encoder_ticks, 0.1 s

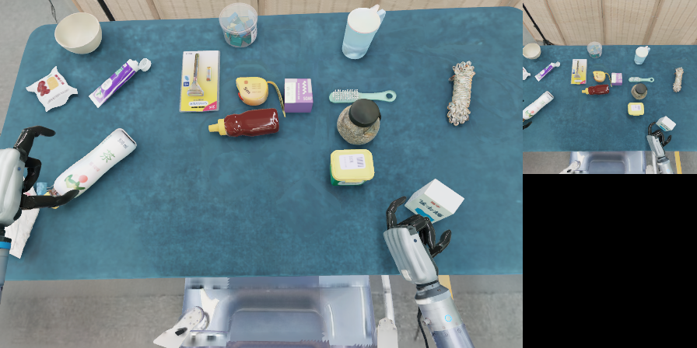R joints -2 -116 -1 -46 -109 92 -89, 287 -303 64, 65 -57 -51, 66 75 1, 92, tips -33 76 127, -43 155 129, -41 81 83, -51 85 62, -65 76 51. L joints -6 -66 -5 -111 81 90 16, 338 355 227, 55 -39 -74, 83 26 49, 91, tips -17 72 137, -10 152 144, 11 77 95, 23 85 78, 40 86 69. Camera 150 0 715, 33 4 -94, 1 -100 -4
2029,724,2035,1527,811,3094,1035,92,-33,76,127,-43,155,129,-41,81,83,-51,85,62,-65,76,51,1980,1293,1992,785,2974,3072,2232,91,-17,72,137,-10,152,144,11,77,95,23,85,78,40,86,69

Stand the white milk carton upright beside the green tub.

2057,706,2054,1610,825,3094,1100,97,-33,76,127,-43,155,129,-41,81,83,-51,85,62,-65,76,51,1980,1293,1992,785,2974,3072,2232,95,-17,72,137,-10,152,144,11,77,95,23,85,78,40,86,69
